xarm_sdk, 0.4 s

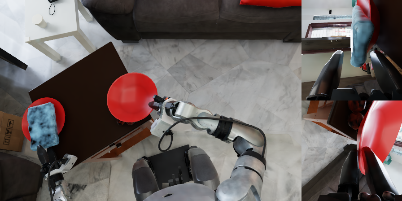R 314 -24 845, 46 51 -73, 45 57 69, 7. L 293 392 813, 97 22 -11, -12 2 -99, 45. Camera 137 -56 1615, 24 4 -97, -30 -95 -12
right.set_servo_cartesian([314.1, -23.8, 845.0, 136.7, 1.5, 139.9])
right.set_gripper_position(77)
left.set_servo_cartesian([293.2, 391.6, 812.8, -96.3, 2.4, -77.7])
left.set_gripper_position(488)

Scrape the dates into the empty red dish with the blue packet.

right.set_servo_cartesian([350.3, -117.4, 823.7, 142.0, 13.7, 131.9])
right.set_gripper_position(0)
left.set_servo_cartesian([302.4, 392.0, 807.5, -96.5, 2.3, -78.3])
left.set_gripper_position(434)
